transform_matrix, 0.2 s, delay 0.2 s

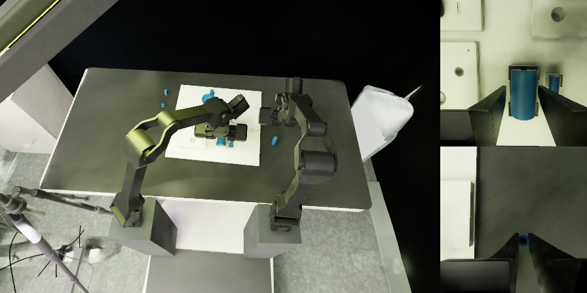R 372 -275 58, 38 -2 -93, -7 -100 0, 8. L 307 -44 38, 23 -2 -97, -7 -100 0, 37. Camera -190 -45 887, 47 0 -88, 3 -100 1
right matrix: 0.924 -0.068 0.377 0.372 -0.064 -0.998 -0.023 -0.275 0.378 -0.003 -0.926 0.058; gripper: 0.008
left matrix: 0.971 -0.066 0.230 0.307 -0.064 -0.998 -0.016 -0.044 0.230 0.001 -0.973 0.038; gripper: 0.037

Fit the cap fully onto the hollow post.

right matrix: 0.924 -0.070 0.376 0.372 -0.066 -0.998 -0.023 -0.275 0.377 -0.004 -0.926 0.058; gripper: 0.000
left matrix: 0.969 -0.071 0.237 0.319 -0.069 -0.997 -0.018 -0.019 0.238 0.001 -0.971 0.065; gripper: 0.038
